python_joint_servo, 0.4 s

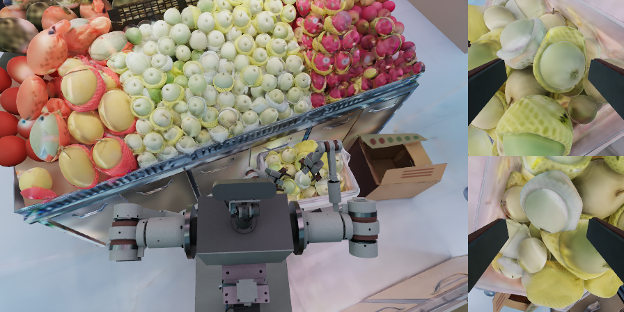R joints 117 -74 -94 -103 18 126 -117, 388 -363 845, 4 -3 -100, 82 57 1, 77. L joints -97 -111 156 -82 -9 63 65, 355 -252 819, 10 -66 -74, -74 45 -50, 78. Camera -199 24 2222, 46 0 -89, -3 -100 -2
right.servo_j([2.039, -1.290, -1.632, -1.797, 0.314, 2.205, -2.045])
right.gripper.move(0.077)
left.servo_j([-1.701, -1.946, 2.717, -1.423, -0.161, 1.105, 1.126])
left.gripper.move(0.078)

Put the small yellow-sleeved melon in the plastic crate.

finish()
